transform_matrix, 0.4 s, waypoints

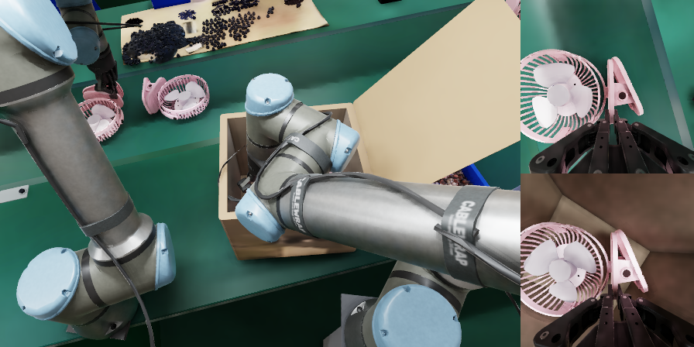R 271 -33 89, -8 7 -99, -65 75 10, 9. L 591 484 66, -2 15 -99, 100 8 0, 9. Camera -80 -115 761, 51 12 -85, 13 -99 -7
right matrix: -0.754 -0.653 -0.076 0.271 -0.657 0.750 0.073 -0.033 0.009 0.105 -0.994 0.089; gripper: 0.009
left matrix: -0.082 0.997 -0.016 0.591 0.985 0.083 0.153 0.484 0.154 -0.003 -0.988 0.066; gripper: 0.009

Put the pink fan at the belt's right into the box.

right matrix: -0.754 -0.653 -0.073 0.271 -0.657 0.750 0.072 -0.033 0.008 0.102 -0.995 0.078; gripper: 0.021
left matrix: -0.082 0.997 -0.017 0.591 0.985 0.083 0.148 0.485 0.149 -0.004 -0.989 0.066; gripper: 0.000
